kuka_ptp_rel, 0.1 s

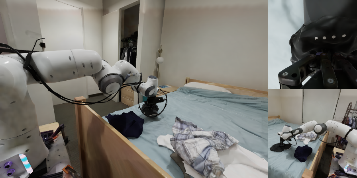R joints -7 80 26 -46 -18 143 -51, 862 103 157, 33 21 -92, -82 55 -17, 9. Camera 82 -503 594, 64 72 -26, 75 -65 6

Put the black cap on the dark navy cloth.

PTP_REL {A1 -0.76, A2 -3.03, A3 0.31, A4 -2.61, A5 0.15, A6 -0.50, A7 0.49}
GRIP(0.4)
